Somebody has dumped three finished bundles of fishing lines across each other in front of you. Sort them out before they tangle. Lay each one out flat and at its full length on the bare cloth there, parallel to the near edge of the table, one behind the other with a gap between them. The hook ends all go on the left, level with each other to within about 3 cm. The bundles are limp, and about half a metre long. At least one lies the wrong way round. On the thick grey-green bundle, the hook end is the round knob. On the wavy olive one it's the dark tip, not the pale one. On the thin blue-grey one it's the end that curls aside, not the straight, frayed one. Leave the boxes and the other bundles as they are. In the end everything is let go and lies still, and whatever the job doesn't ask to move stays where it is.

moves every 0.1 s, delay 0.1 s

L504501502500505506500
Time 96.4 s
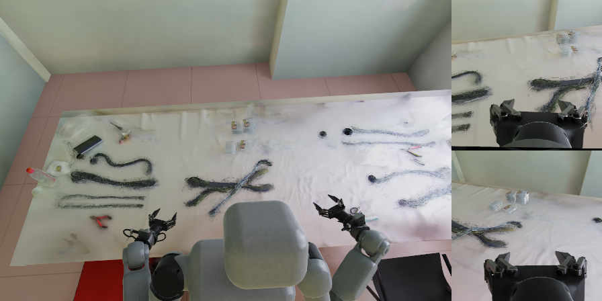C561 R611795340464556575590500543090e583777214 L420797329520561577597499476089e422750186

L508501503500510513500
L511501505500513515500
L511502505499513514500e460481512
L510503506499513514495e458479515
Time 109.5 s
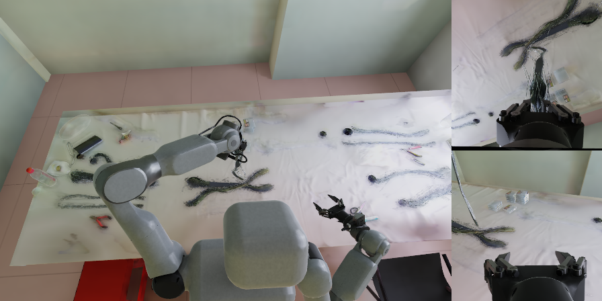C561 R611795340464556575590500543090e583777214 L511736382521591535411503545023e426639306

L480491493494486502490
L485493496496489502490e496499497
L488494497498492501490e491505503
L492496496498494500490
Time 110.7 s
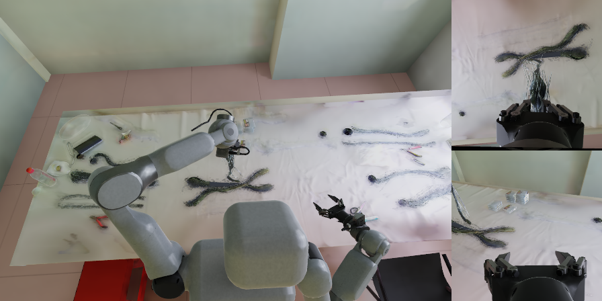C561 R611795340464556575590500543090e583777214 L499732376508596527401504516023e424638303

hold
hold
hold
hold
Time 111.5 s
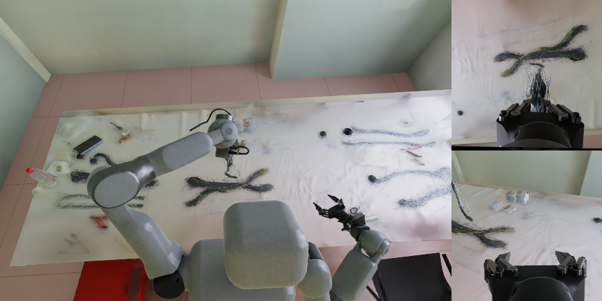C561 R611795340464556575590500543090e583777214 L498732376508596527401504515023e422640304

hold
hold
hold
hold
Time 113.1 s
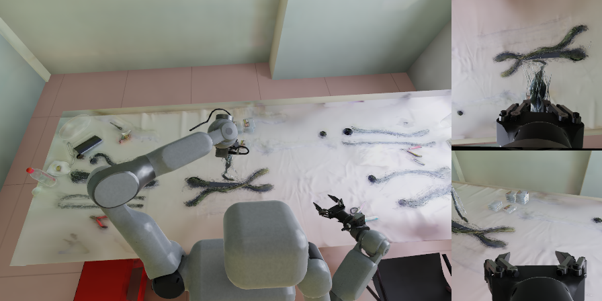C561 R611795340464556575590500543090e583777214 L498732376508596527401504515023e422640304

hold
hold
hold
hold
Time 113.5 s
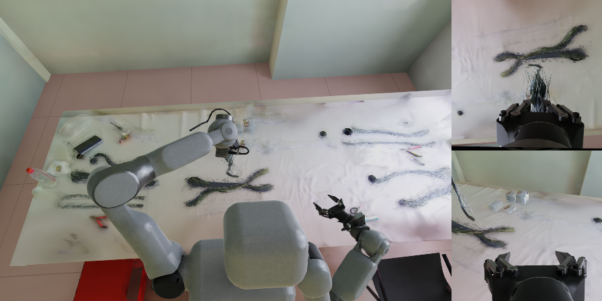C561 R611795340464556575590500543090e583777214 L498732376508596527401504515023e422640304

hold
hold
hold
hold
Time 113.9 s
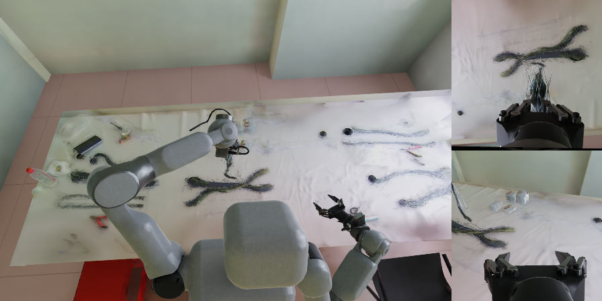C561 R611795340464556575590500543090e583777214 L498732376508596527401504515023e422639303

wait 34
L487498493498493501490
L473497486495486502490
L478496491497489502490
L478497491498490501490e485504495
L471498486497488501490e480504492
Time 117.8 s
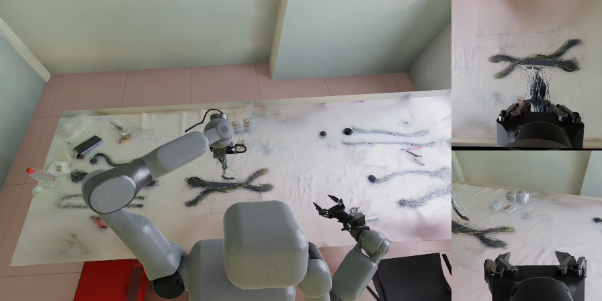C561 R611795340464556575590500543090e583777214 L490730372502597523400503500023e420638300

L474498486497489500490
L473498486498489501490
L469499485498488502490
L468499485497488502490
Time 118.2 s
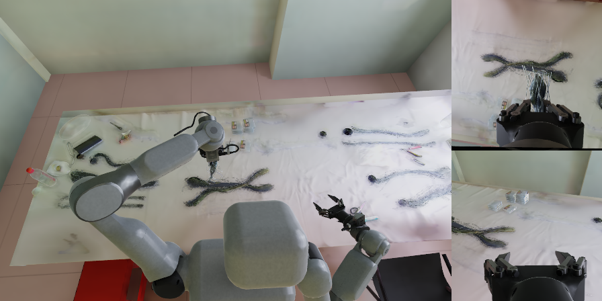C561 R611795340464556575590500543090e583777214 L479730366498598519402502482023e413638295

L468499484498488501490
L467499485498487501490e490493474
L467500483498487501490e493491472
L466500484499487501490
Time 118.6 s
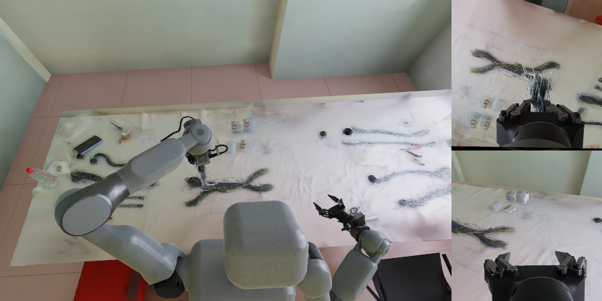C561 R611795340464556575590500543090e583777214 L467730359494599515406500465023e408637287

L466500483499487501490
L466501483499488500490
L480500489499493500490e501492479
L480501488499492500490e505490477
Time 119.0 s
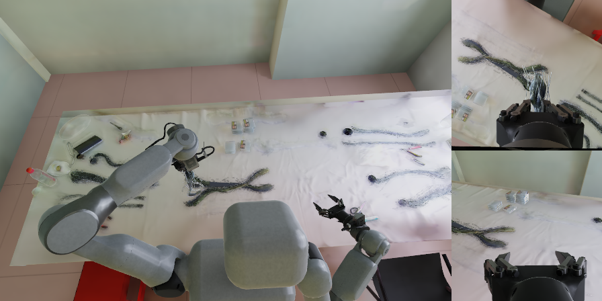C561 R611795340464556575590500543090e583777214 L454730352492599512414499449023e403637277

L471500486500489501490
L466501483499487500490
L479501488499492500490
L480501488500493500490e503494479
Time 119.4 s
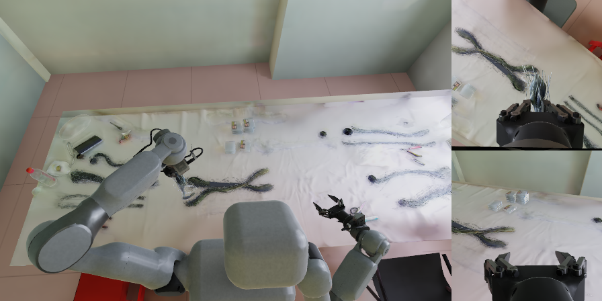C561 R611795340464556575590500543090e583777214 L444730347490599510422498437023e402636268

L473501485500490500490e503494472
L466501482500487501490
L479501488500491500490
L480502489500491500490
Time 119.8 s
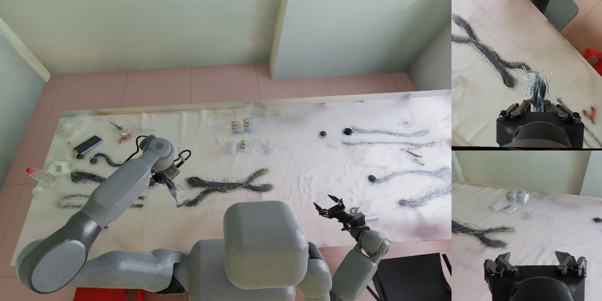C561 R611795340464556575590500543090e583777214 L434730341489599508432498427023e401635259

L472502486500488499490e504497476
L471502484499488499490e508495473
L470502484500486500490
L469503484500483499490
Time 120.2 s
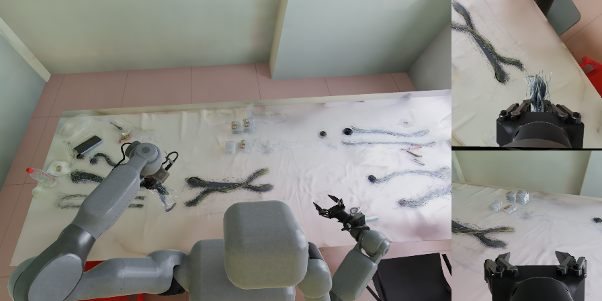C561 R611795340464556575590500543090e583777214 L424731335489599506444499417023e401635250

L477502488500488499490
L478502489501487498490e510495482
L474503487501483498490e514493480
L470504486500480498490
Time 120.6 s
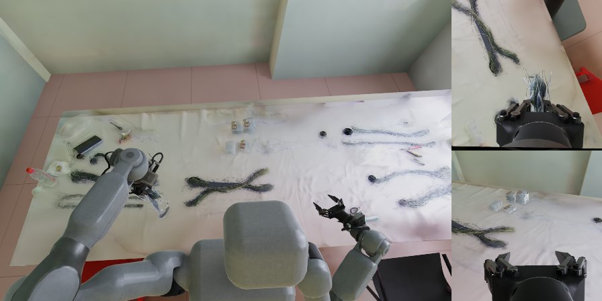C561 R611795340464556575590500543090e583777214 L414732330490599504463500407023e402635243

L474505488501480497490
L475504490501481497490
L476504491501481496490e509496491
L493509494501484495490e510494498
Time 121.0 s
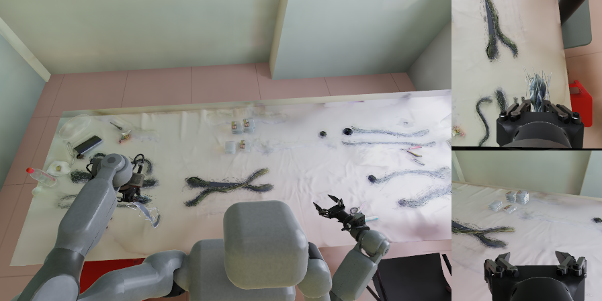C561 R611795340464556575590500543090e583777214 L404735324494600503490502401023e403635238

L508514495500487495490
L524516496499495494490
L531514498499499494490
L532511500499500495490
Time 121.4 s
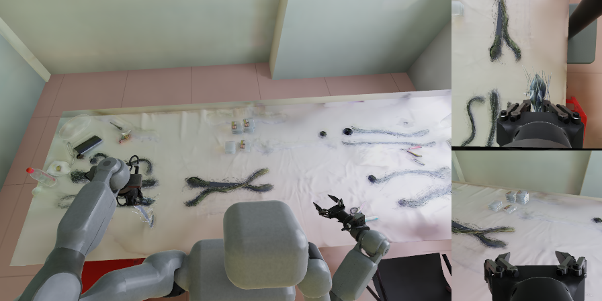C561 R611795340464556575590500543090e583777214 L409740323502600503505502400023e405634239

L533509500499501495490
L535507500500501494490
L535505500500501494490
L535505500499501494490
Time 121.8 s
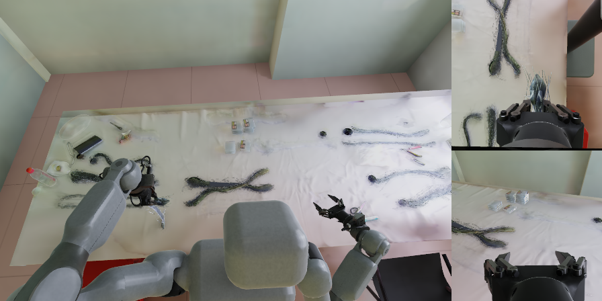C561 R611795340464556575590500543090e583777214 L423743324510599502505502400023e403635242

L535505500499500494490
L534505500500500494490e490506511
L535507500500501494490e488507513
L536509500499501494490
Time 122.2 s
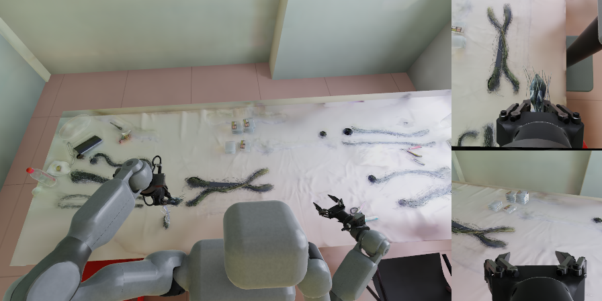C561 R611795340464556575590500543090e583777214 L438745324519598502505501400023e401636246

L536510500499501494490
L520506499500501496490
L518511499500501496490e491507513
L525517500500500495490
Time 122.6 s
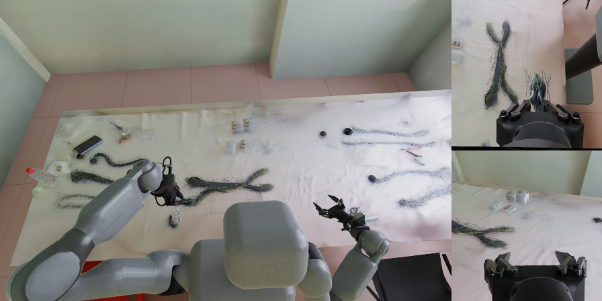C561 R611795340464556575590500543090e583777214 L449748325526596502504501400023e398637252

L531521498498500494490
L521514498499501496490
L519516498499501496490e492509520
L524522500500500494490
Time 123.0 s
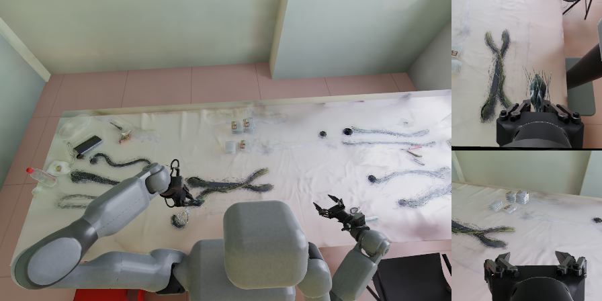C561 R611795340464556575590500543090e583777214 L459755325533594501504500400023e395640260

L527526497499500494490
L519518497499501496490
L519518497499501496490
L524521500499500495490
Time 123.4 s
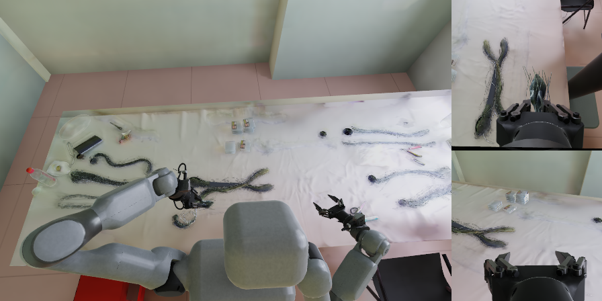C561 R611795340464556575590500543090e583777214 L468764326540592501504500400023e392644271

L527525497498501494490
L518518498499501496490e496514525
L518518498499500497490e497515525
L524522500500500496490
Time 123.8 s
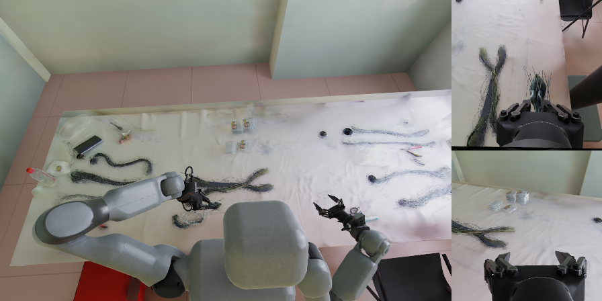C561 R611795340464556575590500543090e583777214 L477772326546589501504499400023e392648283

L526526497499501496490
L518518497499501497490
L518518499
L523522503501500498490
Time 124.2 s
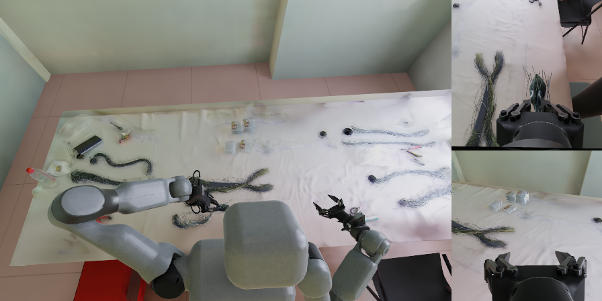C561 R611795340464556575590500543090e583777214 L486780326550587500504498400023e394654295

L526526500
L518519499
L518518500e511518526
L522522502e515522531
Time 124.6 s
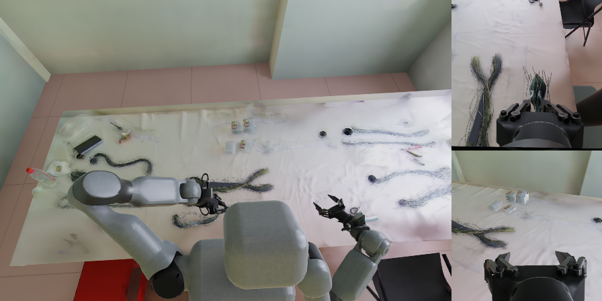C561 R611795340464556575590500543090e583777214 L495789326551586501503499400023e400659308

L526526501
L518519501
L518519501500500501490
L522523502501499502490
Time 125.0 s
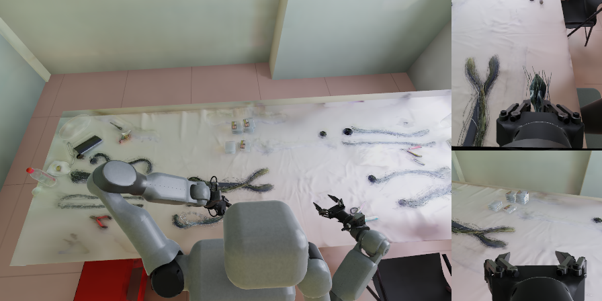C561 R611795340464556575590500543090e583777214 L503798326551586501503499400023e407667320

L526527500
L518519501500500501490
L517519502501500503490
L522523503502500505490
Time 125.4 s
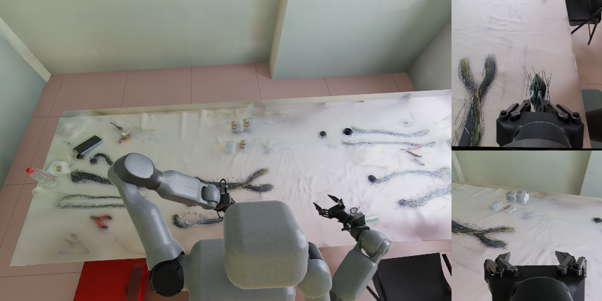C561 R611795340464556575590500543090e583777214 L511807326549587502504499400023e417675329

L526527500501500505490e528534522
L519519502e512530513
L520519501500500502490
L523523503501500504490
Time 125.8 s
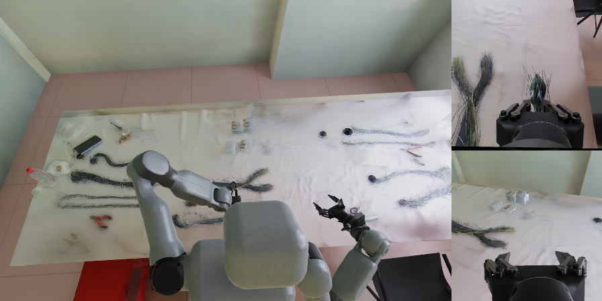C561 R611795340464556575590500543090e583777214 L519816326543590503504501400023e426685337

L526527502501500505490
L518519503501500504490e517528508
L519519503501500504490e516530506
L524523503501499504490
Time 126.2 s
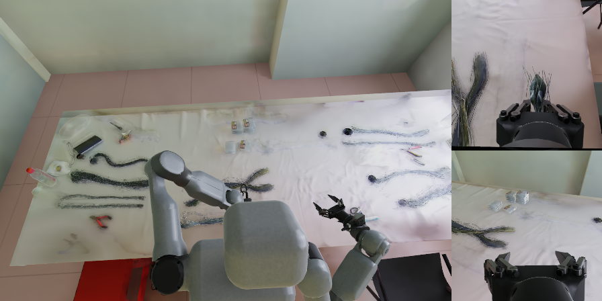C561 R611795340464556575590500543090e583777214 L527825327537593503504502400023e438695341

L528526501502500504490
L519518503502499503490
L520517503501499502490e518523501
L523518504e513533500
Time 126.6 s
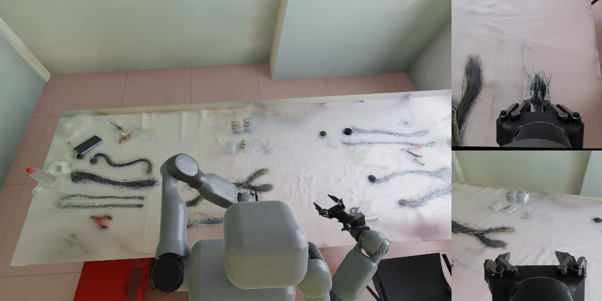C561 R611795340464556575590500543090e583777214 L536833327532595505504503400023e448705343

L524517502500500501490
L517512503
L516508502
L514507502
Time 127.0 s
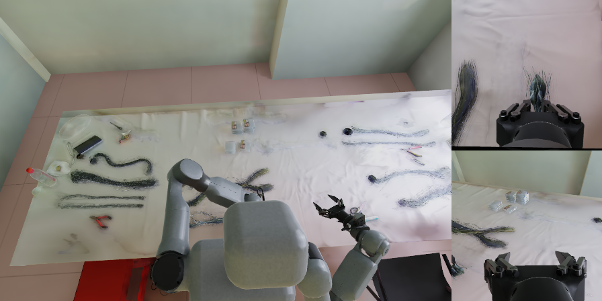C561 R611795340464556575590500543090e583777214 L543839327530595505504504400023e451717342

L513506501
L511505501
L509504501
L507504501
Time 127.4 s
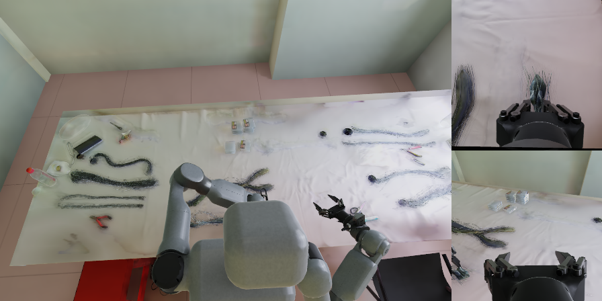C561 R611795340464556575590500543090e583777214 L547842327531595505505504400023e451725341

L504502501
L504502501
L506502501
L506503501500500499490
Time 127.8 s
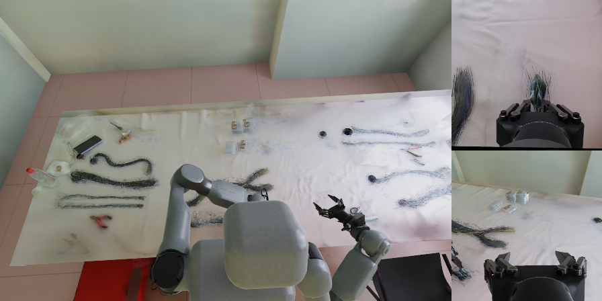C561 R611795340464556575590500543090e583777214 L549843328532595505505504400023e451727341

L504502501
L502501501
hold
hold
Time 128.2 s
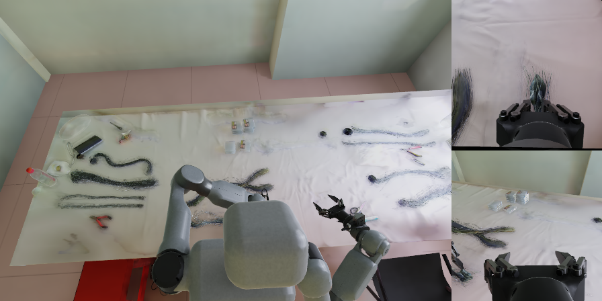C561 R611795340464556575590500543090e583777214 L550843328532594505505503400023e451728340

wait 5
L500500501500500500532
L500500500500500500532
L500500500500500500527
L500500500500500500509
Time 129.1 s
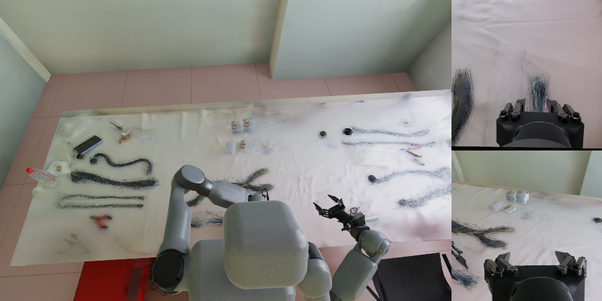C561 R611795340464556575590500543090e583777214 L550843328532594505505503400048e451728340

hold
hold
hold
hold
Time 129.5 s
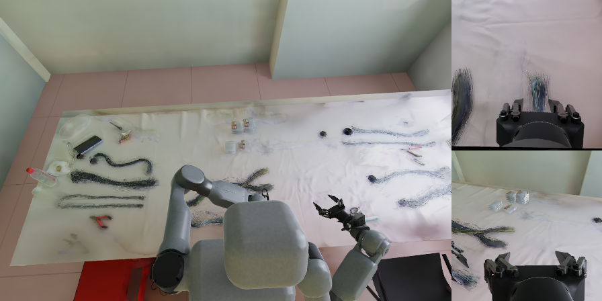C561 R611795340464556575590500543090e584776214 L550843328532594505505503400053e451727340

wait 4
R493500506496496497495 L495486501
R487500513492492494495 L490472502500499500500
R486497513494491494500e545477498 L490472503e497462507
R487496512493490496494e553470500 L482480503499499498500e489463505
R486502509488489496495 L471484506499498497500
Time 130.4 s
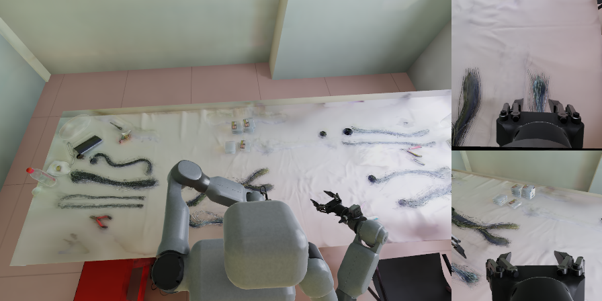C561 R606794344461563567586499550085e596772216 L547834329534594505506503400053e448718342

R490500511491490496500 L471489506499498498500
R490498512492490496493e549468517 L473493504499498497500e478477499
R489499512491489497494e554460522 L469496505498498496500e473477497
R491501509491489497495 L467499508499498498500
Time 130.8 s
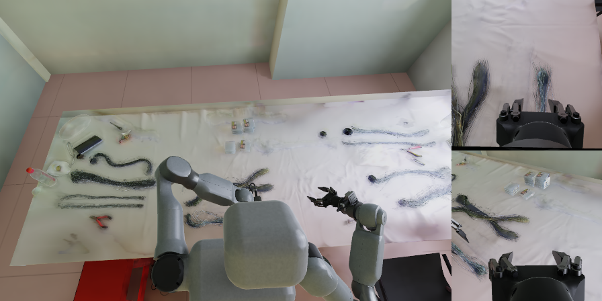C561 R601794348456572553579504561078e615760222 L536830331538592505510501400053e438709342

R491501510491490497493 L470499506499498497500
R488500513491489498494e550442533 L468497505498498495500
R492504508491489497500 L469498507498497496500
R490505511492489497494 L470498506498497497500
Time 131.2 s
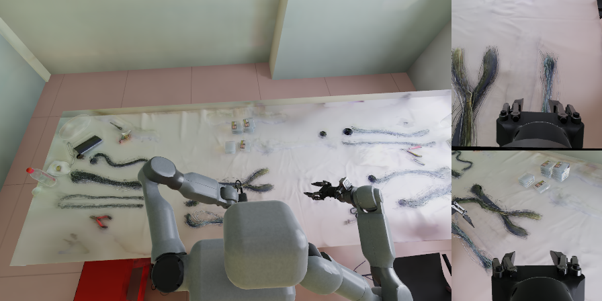C561 R597794352451579537570510571071e633742233 L524829334543590504513499401053e425704339

R485505515493487497495 L469498506498498496500e470488489
R487503514495488497500e524453543 L470499507498497497500e475489489
R488505516496488496495e521444547 L470499507498497499500
R485513516495486495495 L468499507498497498500
